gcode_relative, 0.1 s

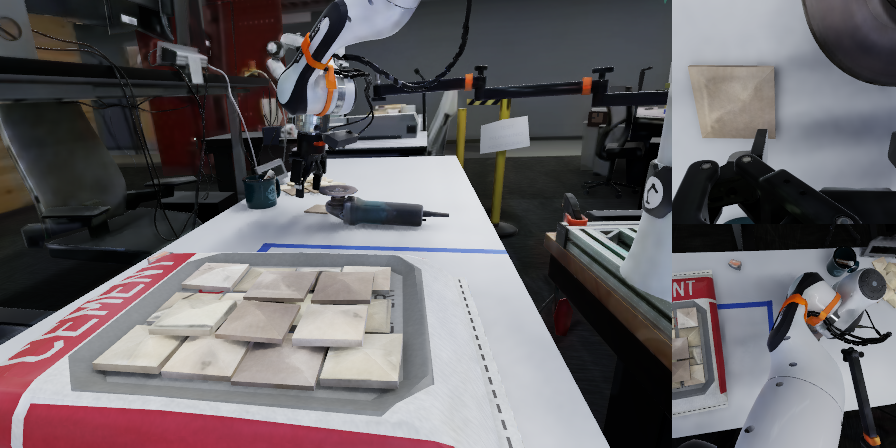R 614 -485 67, 15 -3 -99, 22 98 1, 88. Camera 307 488 310, 22 -92 -31, -97 -22 -6

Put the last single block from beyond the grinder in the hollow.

G91 G1 X-3.1 Y-6.6 Z-1.9 A0.0 B0.0 C0.0 S88.6
